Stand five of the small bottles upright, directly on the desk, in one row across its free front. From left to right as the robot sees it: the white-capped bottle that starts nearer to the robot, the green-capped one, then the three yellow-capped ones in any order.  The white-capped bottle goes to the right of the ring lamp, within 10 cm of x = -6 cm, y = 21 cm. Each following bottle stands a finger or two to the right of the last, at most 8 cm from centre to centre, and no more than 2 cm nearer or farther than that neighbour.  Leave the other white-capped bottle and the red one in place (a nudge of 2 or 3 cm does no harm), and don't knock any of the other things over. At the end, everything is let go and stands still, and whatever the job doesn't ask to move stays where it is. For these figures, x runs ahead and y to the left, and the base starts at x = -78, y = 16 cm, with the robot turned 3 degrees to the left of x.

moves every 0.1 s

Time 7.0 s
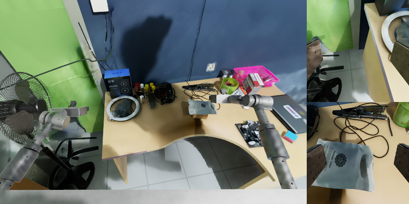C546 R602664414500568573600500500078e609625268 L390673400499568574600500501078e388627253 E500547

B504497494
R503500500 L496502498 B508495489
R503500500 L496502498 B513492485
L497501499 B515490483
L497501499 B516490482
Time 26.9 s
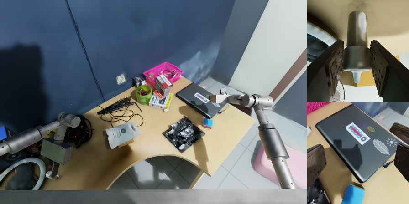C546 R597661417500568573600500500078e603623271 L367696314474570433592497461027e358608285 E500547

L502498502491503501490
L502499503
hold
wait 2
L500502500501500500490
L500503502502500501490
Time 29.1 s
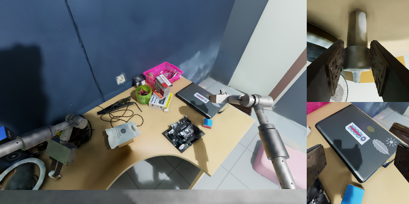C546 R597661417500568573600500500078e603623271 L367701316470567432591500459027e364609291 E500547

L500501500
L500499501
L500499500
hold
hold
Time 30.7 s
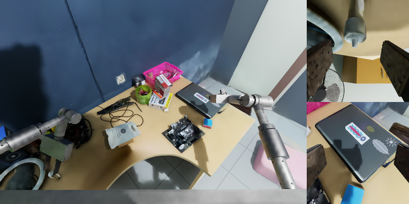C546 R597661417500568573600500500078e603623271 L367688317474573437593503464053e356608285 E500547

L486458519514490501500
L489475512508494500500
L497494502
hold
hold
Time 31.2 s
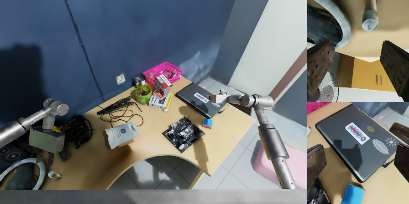C546 R597661417500568573600500500078e603623271 L364679321477579443596507472053e350606281 E500547

hold
L501503504502499500500e501501499
L505510514509495498500e503505493
L508518527517491496500e506510485
L507522538523486496500e508513479
L501521547528482496500e510515474
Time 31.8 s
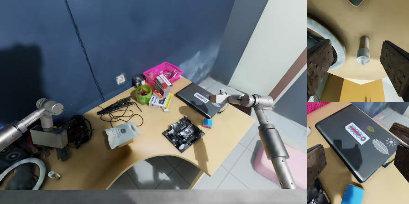C546 R597661417500568573600500500078e603623271 L366687335490593466599507490053e352610274 E500547

L489515553530479497500e512515469
L475507552530477499500e514515468
L462500546529477501500e515514467
L453494535526479502500e515511468
L451491523521482503500e513509472
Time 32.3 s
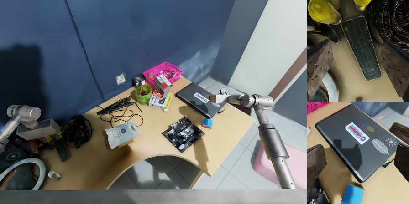C546 R597661417500568573600500500078e603623271 L348688360492598517594502533053e359617258 E500547

L458491513515485503500e510506479
L474495505509491502500e507503487
L491499501503497501500e503501494
hold
hold
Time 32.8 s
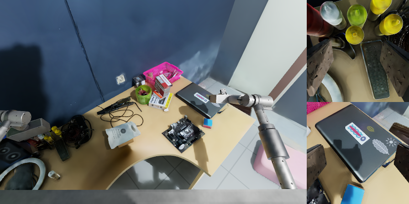C546 R597661417500568573600500500078e603623271 L338686363487596526590500544053e361618253 E500547

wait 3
L499502501499500499500
L499504501497500499500
L499504501497501499500
L498503502498501498500
L498504502497500498500
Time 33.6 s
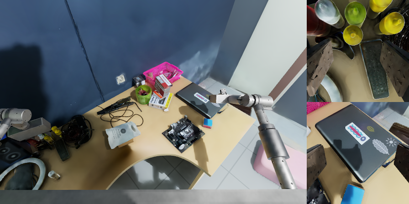C546 R597661417500568573600500500078e603623271 L338688363490597523590499544053e360618256 E500547

L499504502497500499500
L499503502498500499500
L499503502497500499500
L499504501497500499500
L499504502498500499500
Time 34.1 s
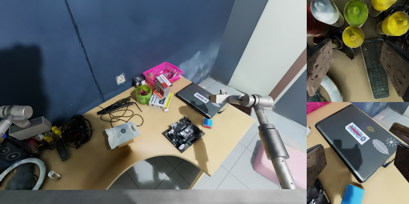C546 R597661417500568573600500500078e603623271 L338690364492598518590499544053e359617261 E500547

L499503502497500499500
L499503502497501498500
L499502502
hold
hold
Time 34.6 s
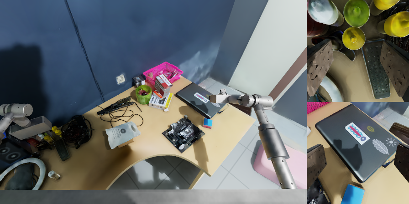C546 R597661417500568573600500500078e603623271 L337691365494599515590499544053e358616264 E500547

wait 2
L498504500
L496507500
L497510500
L498512502
L499511502
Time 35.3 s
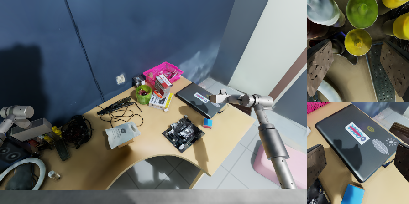C546 R597661417500568573600500500078e603623271 L336696365494599514590499544053e358616265 E500547

L500511502
L500512502
L499510501
L500504500500500500465
L501501500500500500465
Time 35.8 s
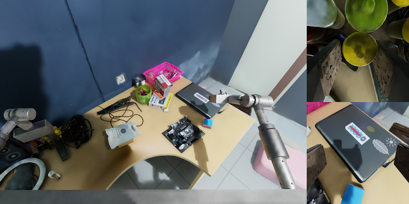C546 R597661417500568573600500500078e603623271 L335700365494599514590499544034e359616266 E500547

L500500500500500500484
L500500500500500500491
L500500500500500500491
L500500500500500500491
L500491499
L501481496
L501476495
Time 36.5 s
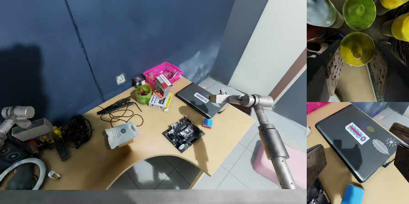C546 R597661417500568573600500500078e603623271 L336695365494599514590499543028e359616265 E500547

L501474494
L501468496
L500462499
L511457497500504500490
L522455494500508500490
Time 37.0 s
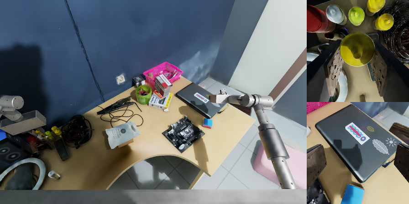C546 R597661416500568573600500500078e603623271 L339675363495599515592499540028e356615263 E500547

L534462491500513500490
L542468488500517500490
L524483493500510500490
L505497498
hold
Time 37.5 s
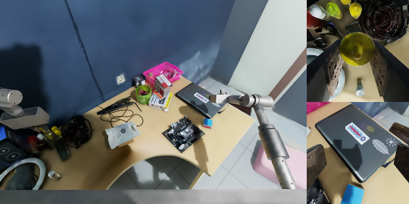C546 R597661417500568573600500500078e603623271 L352663360497599516597499524028e357616261 E500547

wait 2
L508506498499502501490e503502499
L530523495498507502490e511506494
L557542489497514502490e521510488
L582553482497521501490e530513483
L599553475498524500490e535513480
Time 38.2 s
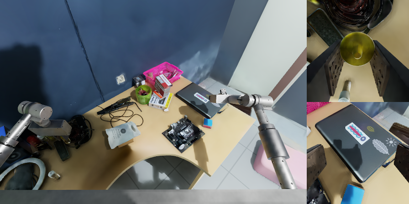C546 R597661417500568573600500500078e603623271 L379681354498599513600503499027e366619256 E500547

L608547470500525499490e536511479
L604536470501523497490e535509480
L586523473501518497490e529506485
L555512483501511498490e518503491
L520504493501504499490e507501496
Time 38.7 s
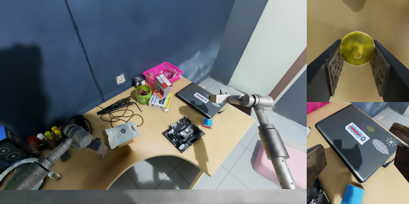C546 R597661416500568573600500500078e603623271 L422696342505599514594499467027e380623248 E500547

L503500499
L500501499
hold
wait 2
L500506501
L499511502
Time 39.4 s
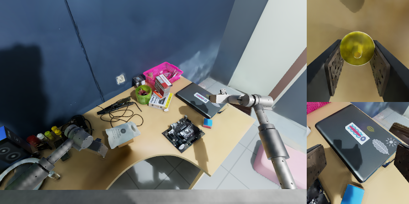C546 R597661416500568573600500500078e603623271 L422697342506599515594500467027e380623248 E500547

L500510501
L500508500
L500504499499500500527
L500500500499500500527
L500498500500500500511
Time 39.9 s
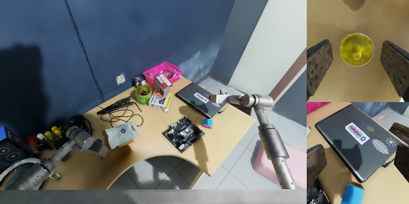C546 R597661416500568573600500500078e603623271 L422700342506599514594499467054e380623248 E500547

L500498500
L500489500
L500480500
L500476500
L500474500
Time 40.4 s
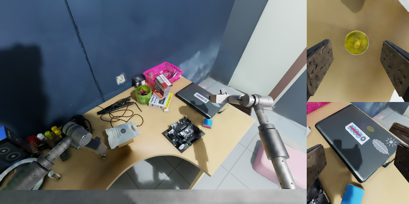C546 R597661416500568573600500500078e603623271 L422691342505599514594499467053e379623249 E500547

L489465504500504500504
L477457508500508500500
L466461512500508500500
L459467515500508500500
L456468516501509500500
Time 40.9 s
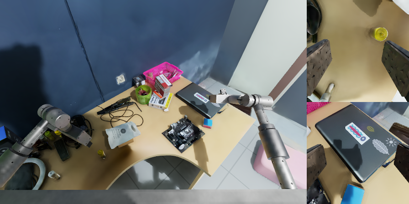C546 R597661417500568573600500500078e603623271 L406672347508599513589499454057e369620255 E500547

L456469516500509500500
L475482509500504500500
L494495503
hold
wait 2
L497504502500501500500e497499502
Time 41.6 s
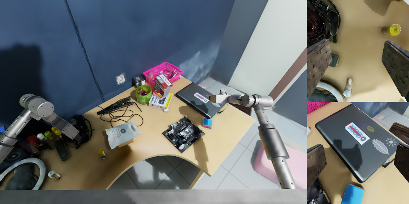C546 R597661417500568573600500500078e603623271 L397665351508599513586500448057e363618259 E500547

L490514507498505501500e489495506
L478525512497509501500e480489513
L464532517496511500500e472484516
L450535521496511500500e467479519
L436533524498509500500e464474520
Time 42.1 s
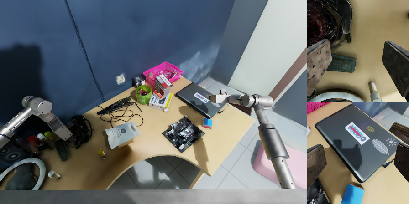C546 R597661417500568573600500500078e603623271 L379681359510599505575495433057e350610267 E500547

L425526526500506499500e464470519
L418517526501503499500e466469519
L418507525503501500500e470469517
L424500522505499501500e476472513
L439496517505498501500e482478509
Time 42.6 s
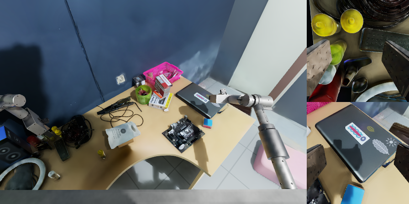C546 R597661417500568573600500500078e603623271 L338688371511599509572498430057e334595275 E500547

L463496510503499501500e490487506
L486498504e497495503
L498499501
hold
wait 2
L499506501500502500500
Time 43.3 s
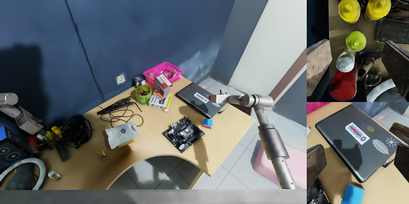C546 R597661417500568573600500500078e603623271 L332687373510599511572500430057e332592276 E500547

L500512501500505499500
L501514502499506499500
L500512502499505500500
L501511503
L502512502
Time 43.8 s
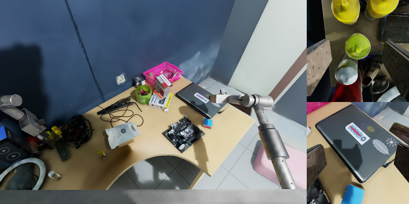C546 R597661417500568573600500500078e603623271 L332694374512599509566499425057e334594280 E500547

L502510501
L502510501
L502513501
L502510501
L501504501500500500461
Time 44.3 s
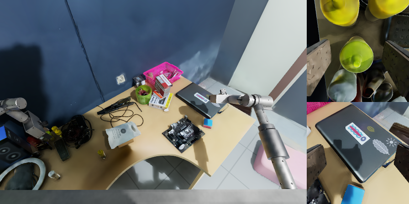C546 R597661417500568573600500500078e603623271 L333699374512599509566499425047e337595282 E500547

L500501501501500500461
L500500500501500500481
L500499500500500500490
L500500500499500500491
L500500500500500500491
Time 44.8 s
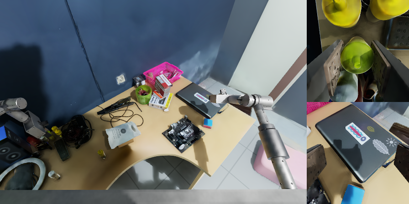C546 R597661417500568573600500500078e603623271 L333699375512599510566500425028e337595282 E500547

L500489500
L500478500
L499474500
L499474499
L507465491500496500490
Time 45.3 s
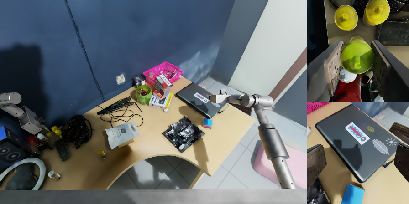C546 R597661416500568573600500500078e603623271 L334687374512599510567500426028e332592277 E500547

L515457482500492500490
L522462472499488500490
L527469466499483500490
L529470465500485500490
L529470463500487501490
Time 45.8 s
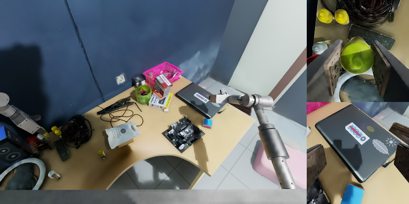C546 R597661417500568573600500500078e603623271 L348667359509599513584500446028e326590261 E500547

L516484479499493501490
L502498494
hold
hold
hold
L503506496e503504495
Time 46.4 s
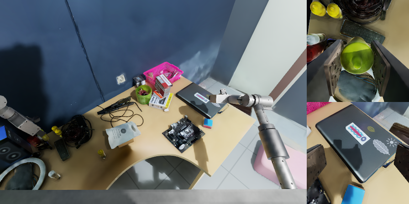C546 R597661417500568573600500500078e603623271 L350665355508599513586500449028e327591255 E500547

L511521485500497500490e512515486
L522538472499493500490e524528474
L533549460498491500490e536536464
L541549454499489500490e546537456
L545544453500488499490e553533451
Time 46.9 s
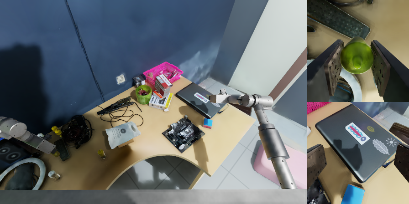C546 R597661417500568573600500500078e603623271 L365686338505599513593500463028e343605240 E500547

L544535455500487499490e555526452
L539525461500487500490e552518458
L531515471501490500490e543511467
L519508483501494499490e527505480
L507503493e510502493
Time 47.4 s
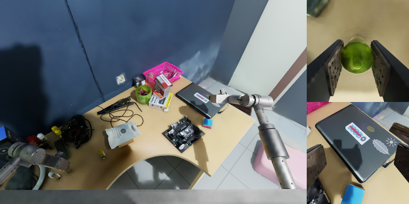C546 R597661417500568573600500500078e603623271 L381696322504599515598499479028e364613222 E500547

L501501498
L500500500
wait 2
L501506500
L501512501499499500490
L500508500
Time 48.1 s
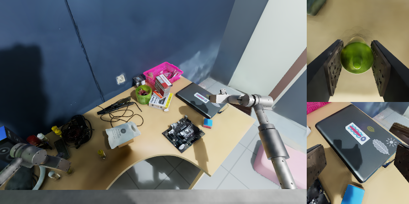C546 R597661416500568573600500500078e603623271 L381698323503599514598499480028e365613222 E500547

L500505501
L500506500
L500503500500500500526
L500500500500500500526
L500499500500500500511
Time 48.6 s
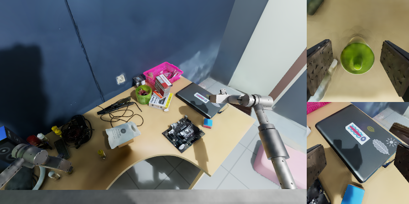C546 R597661416500568573600500500078e603623271 L381699323503599514598499481053e365613222 E500547

L500498500
L500489500
L500481500
L500475501
L500473500
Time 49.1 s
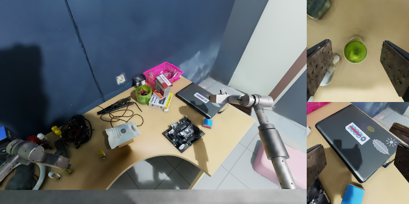C546 R597661416500568573600500500078e603623271 L381691323504599515598499480053e364613223 E500547

L494465510501496501500
L488457521501492501500
L492474515501496500500
L498494505
hold
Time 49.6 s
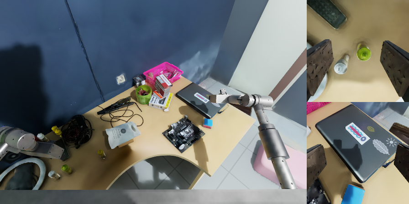C546 R597661416500568573600500500078e603623271 L378678329502599516599500488053e362614228 E500547

hold
L497501505500497501500e501502503
L486504518502491502500e504506513
L474506534503483503500e506510524
L465508546504475504500e509513536
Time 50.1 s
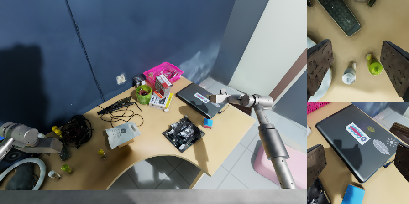C546 R597661416500568573600500500078e603623271 L369681338495598518600504508053e364617235 E500547

L462508555506471504500e512513544
L462507557507469503500e515512549
L467506556506468501500e518510552
L475506552506470500500e519507552
L484505546505473499500e519503547
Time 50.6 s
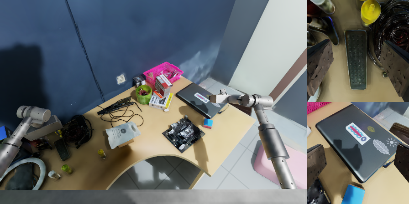C546 R597661417500568573600500500078e603623271 L351685365480596520578504563053e372622259 E500547

L492505537504478498500e517501540
L497504529503484499500e514499530
L500502517502491499500e509499518
L501500506501497499500e503500506
hold
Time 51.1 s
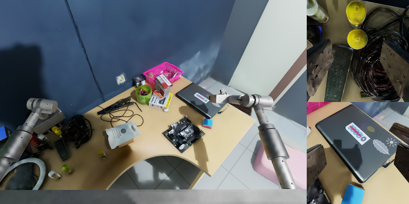C546 R597661417500568573600500500078e603623271 L349687375478596519563499577053e378622271 E500547

hold
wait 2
L499506501
L499512502
L499514502
L499511501
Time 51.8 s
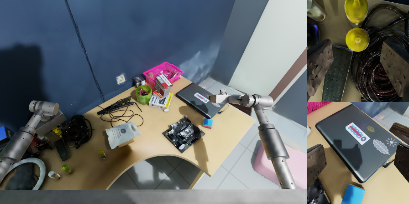C546 R597661417500568573600500500078e603623271 L349692376478596519563500577053e378622271 E500547

L497511501
L497513502
L498511502
L497510503
L497512503
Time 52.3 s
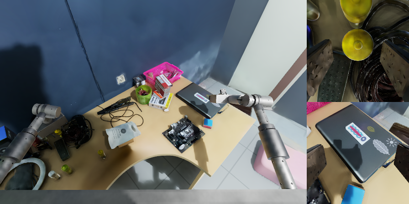C546 R597661417500568573600500500078e603623271 L348698377478596519563500577053e378622272 E500547

L497510502
L498504501500500500465
L500501500500500500465
L500500500500500500484
L500500500500500500490
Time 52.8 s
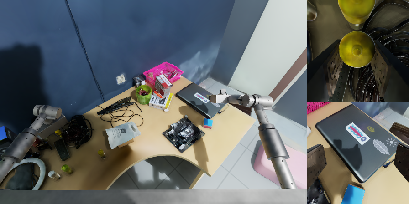C546 R597661417500568573600500500078e603623271 L347700377478596519563500577029e377621273 E500547

L500500500500500500491
L500500500500500500491
L501490499
L503481497
L504476496
L504474496
L502468498
